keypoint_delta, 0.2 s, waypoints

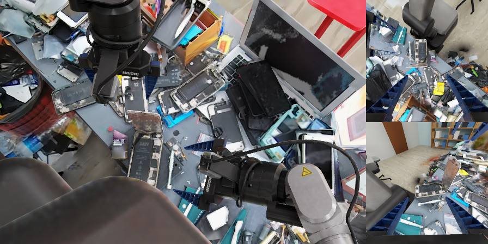R 4 782 129, -84 50 22, 25 0 97, 97. L -127 675 281, -5 93 -37, -99 -1 12, 97. Camera 912, 0 95 30, 100 0 0

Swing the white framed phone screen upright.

done
